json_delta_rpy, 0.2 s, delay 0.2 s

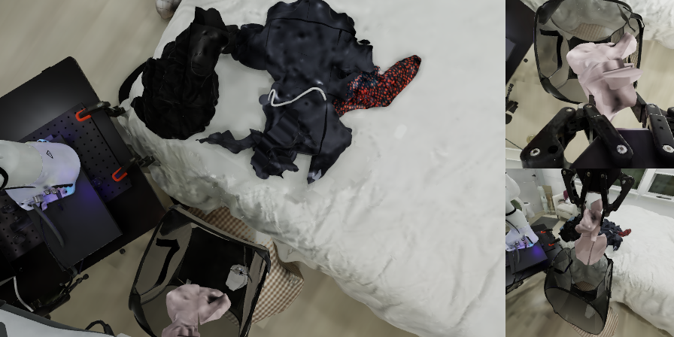R 195 -538 577, 2 0 -100, 60 -80 1, 48. Camera 476 -345 1136, 2 3 -100, 84 -54 0

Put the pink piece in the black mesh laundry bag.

{"arm": {"position": {"x": -1.5, "y": -0.4, "z": -18.9}, "rotation": {"roll": 0.1, "pitch": -0.1, "yaw": 0.0}, "grip": 0.09}}
